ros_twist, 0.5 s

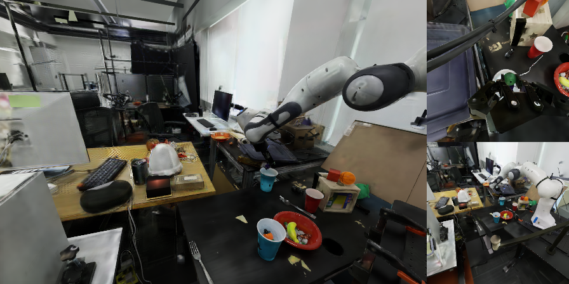R 660 -192 167, -35 -45 -82, -78 63 -1, 33. Camera 247 601 602, 70 -61 -36, -65 -76 4

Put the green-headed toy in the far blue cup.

twist: {linear: {x: 0.001, y: 0.000, z: 0.000}, angular: {x: 0.00, y: 0.00, z: 0.00}}
gripper: {position: 0.000}
